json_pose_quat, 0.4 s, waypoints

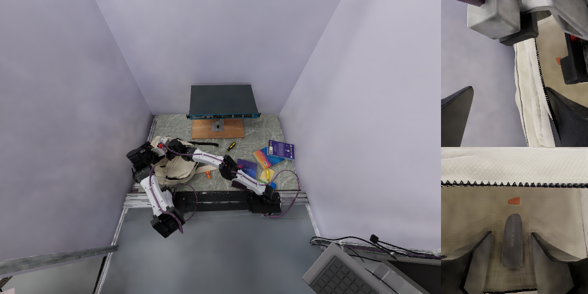R 294 359 104, 31 87 -39, 94 -33 1, 44. L 256 411 219, 92 1 -38, -31 -58 -75, 80. Camera -180 12 975, 51 -3 -86, -2 -100 3
{"right": {"position": [0.294, 0.359, 0.104], "rotation": [0.315, -0.679, -0.486, -0.452], "gripper": 0.044}, "left": {"position": [0.256, 0.411, 0.219], "rotation": [0.257, -0.741, 0.378, -0.492], "gripper": 0.080}}

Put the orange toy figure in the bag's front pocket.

{"right": {"position": [0.288, 0.362, 0.093], "rotation": [0.315, -0.684, -0.488, -0.441], "gripper": 0.046}, "left": {"position": [0.256, 0.410, 0.220], "rotation": [0.259, -0.738, 0.379, -0.494]}}
